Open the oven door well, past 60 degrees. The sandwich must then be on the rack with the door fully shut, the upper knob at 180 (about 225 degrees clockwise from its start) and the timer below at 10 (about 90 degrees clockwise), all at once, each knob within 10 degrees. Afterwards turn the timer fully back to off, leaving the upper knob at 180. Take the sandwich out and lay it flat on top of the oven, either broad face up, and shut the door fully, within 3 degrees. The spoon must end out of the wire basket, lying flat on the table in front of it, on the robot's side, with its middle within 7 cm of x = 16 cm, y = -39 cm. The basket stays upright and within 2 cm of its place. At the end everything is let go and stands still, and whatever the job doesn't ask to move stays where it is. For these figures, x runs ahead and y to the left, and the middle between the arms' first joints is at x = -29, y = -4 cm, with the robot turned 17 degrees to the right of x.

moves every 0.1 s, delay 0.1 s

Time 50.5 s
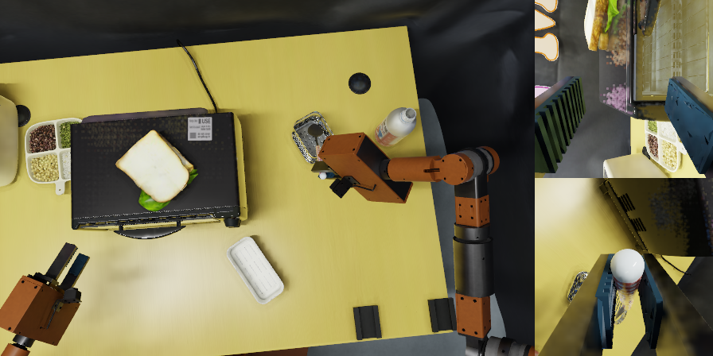C582 R529717286442581512432444547013e592681205 L410716245535532588504593464051e338700117

hold
hold
hold
hold
hold
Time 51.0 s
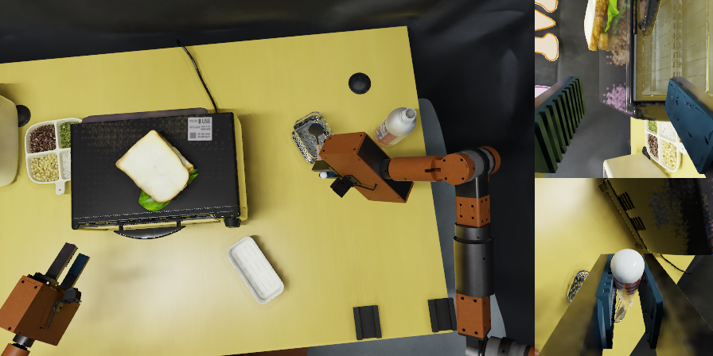C582 R530717286442581512432444547013e592681204 L410716245535532588504593464051e338700117

hold
R502503491504499494500
R504507481507499489500
R507515463513498480500
R510520448518497471500e518528463
R509521444519497470500e511528464
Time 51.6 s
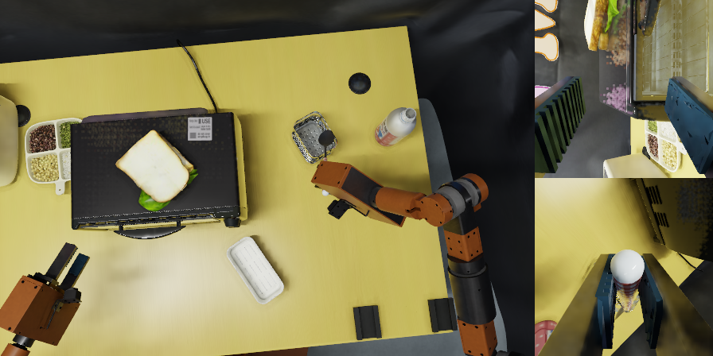C582 R533721275463589525418456537013e598687197 L410716245535532588504593464051e338700117

R508523446518497472500
R506529457516497476500
R503536466513497480500
R502547479509498485500
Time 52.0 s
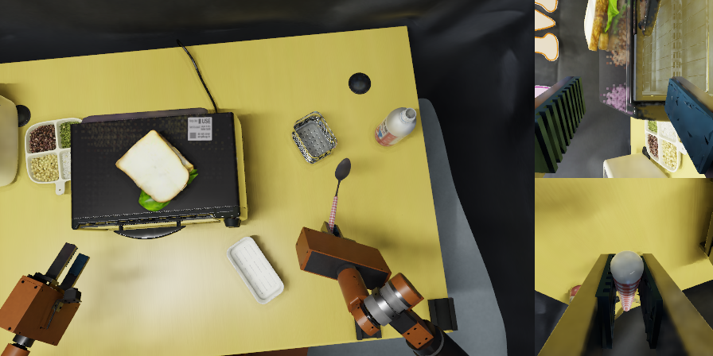C582 R537733256499588548405484527013e601697184 L410716245535532588504593464051e338700117

R501554490506499489500
R502558496504499492500
R501559500503499493500e480528467
R501548501501500496500e477528467
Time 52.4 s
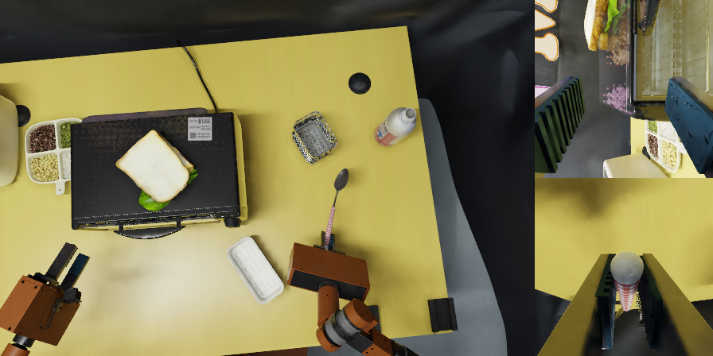C582 R538756253512581558403497524013e598705174 L410716245535532588504593464051e338700117

R499540498500501498500
R500526498
R500517497e490510484
R500508499e489511483
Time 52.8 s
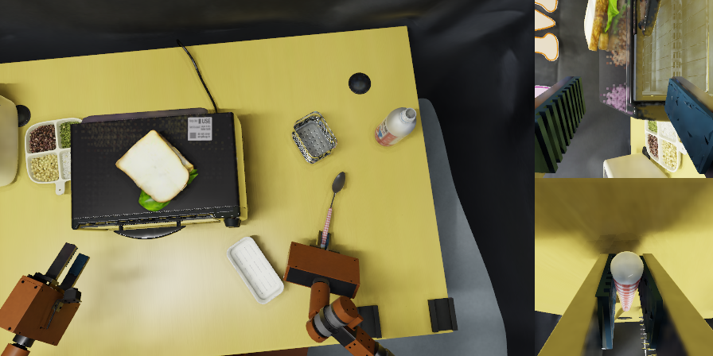C582 R538770253515580558403500525013e592712165 L410716245535532588504593464051e338700117

R499503498
R500501499500500501516
R500500500500500500516
R500500500500500500515e493505493
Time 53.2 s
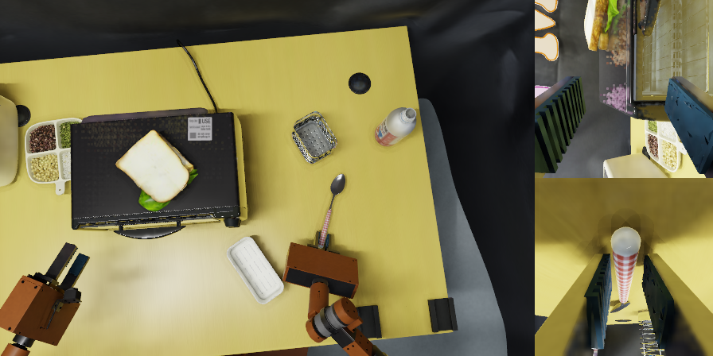C582 R538772253515580558403500525028e589715161 L410716245535532588504593464051e338700117

R499499501500500500506e493506491
R499493497
R499486496
R499476495500499500506
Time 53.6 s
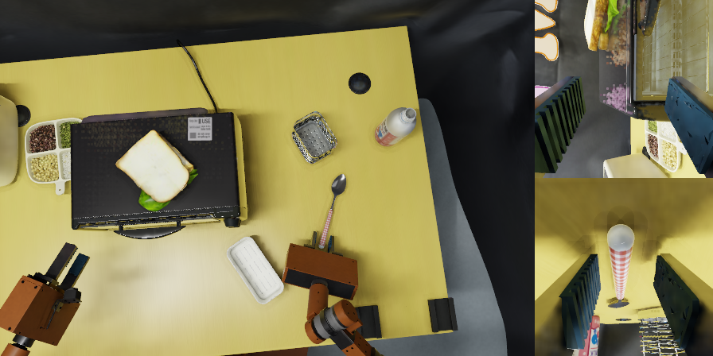C582 R538770252515580558403500525034e588715160 L410716245535532588504593464051e338700117

R499469493500499500506
R497461491501500500510
R496456489501500500508
R498465491500500500506
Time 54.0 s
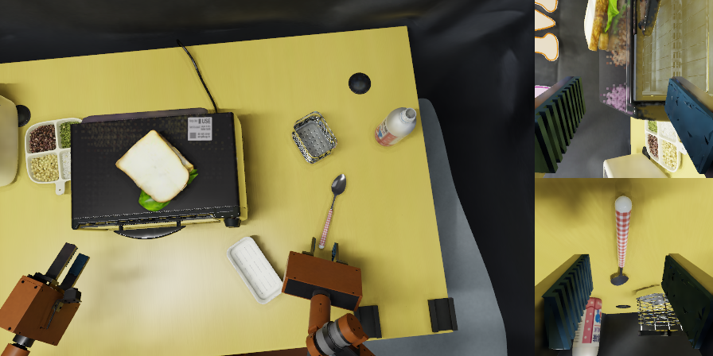C582 R537753247515580558403501524047e589714162 L410716245535532588504593464051e338700117

R499475495
R499487498
R500496501
hold
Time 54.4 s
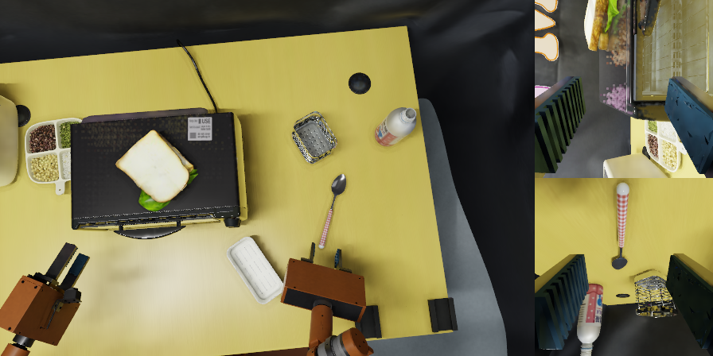C582 R536747245515580558403500524050e589713164 L410716245535532588504593464051e338700117

hold
hold
hold
hold
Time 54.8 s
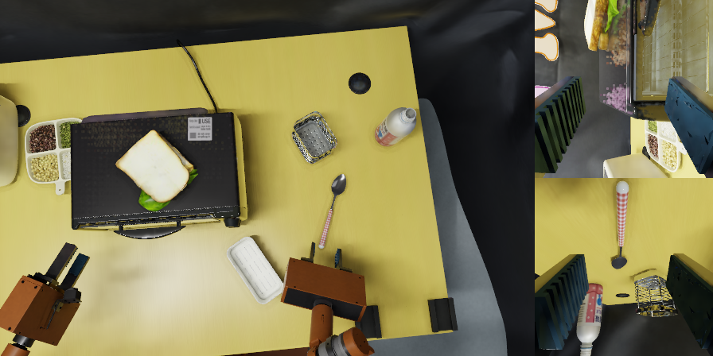C582 R536746245514580558403500524050e588714164 L410716245535532588504593464051e338700117

hold
hold
hold
hold
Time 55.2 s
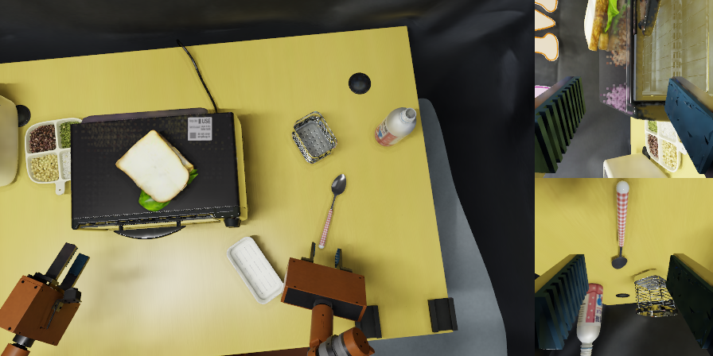C582 R536746245515580558403500524050e588714164 L410716245535532588504593464051e338700117

hold
hold
hold
hold
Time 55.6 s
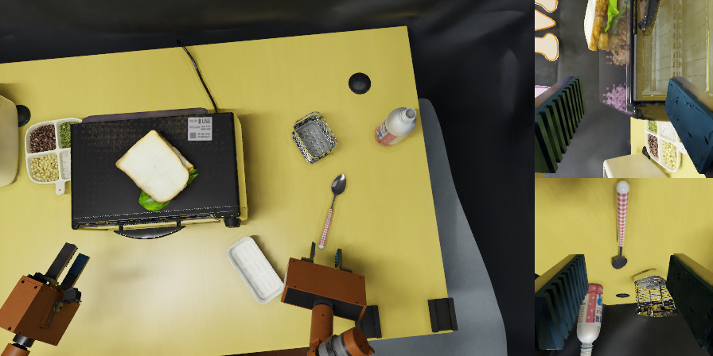C582 R536746245515580558403500524050e588714164 L410716245535532588504593464051e338700117

done
